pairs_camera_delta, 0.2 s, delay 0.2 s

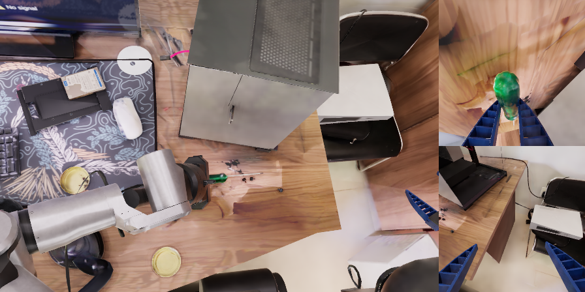R 484 94 759, -46 -54 70, 88 -37 29, 102. L -34 88 837, 22 5 98, -11 -99 7, 23. Camera 866, 16 -29 -94

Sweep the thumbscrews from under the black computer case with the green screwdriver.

L: position x=+54 y=+45 z=+6 rotation rx=-5.2 ry=+1.4 rz=-1.2 grip=-23
